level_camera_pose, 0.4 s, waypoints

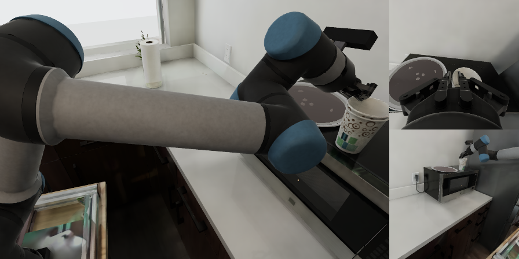R 375 263 469, 78 54 31, 45 -15 -88, 20. Camera 705, 0 62 78, 100 0 0
R594566367578554531545485412020

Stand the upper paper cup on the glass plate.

R594566367578554531545485412004
